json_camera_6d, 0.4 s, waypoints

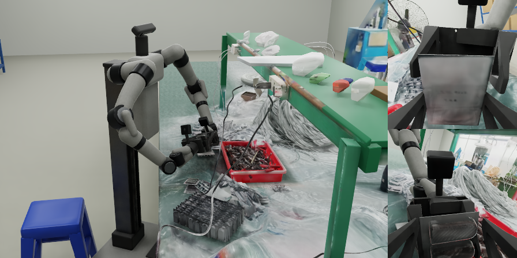R 34 42 1861, 43 -43 79, 84 -13 -53, 70. L 46 72 1872, -27 30 -92, -93 17 33, 58. Camera 840, 0 -94 -34
{"right": {"position": [0.034, 0.042, 1.861], "rotation": [-0.336, -0.892, -0.301, 0.836, -0.135, -0.533], "gripper": 0.070}, "left": {"position": [0.046, 0.072, 1.872], "rotation": [-0.254, -0.939, -0.232, -0.929, 0.170, 0.328], "gripper": 0.058}}

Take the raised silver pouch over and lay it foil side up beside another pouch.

{"right": {"position": [0.019, 0.064, 1.834], "rotation": [-0.263, -0.951, -0.163, 0.859, -0.154, -0.488], "gripper": 0.081}, "left": {"position": [0.041, 0.072, 1.895], "rotation": [-0.330, -0.895, -0.299, -0.891, 0.191, 0.413], "gripper": 0.053}}
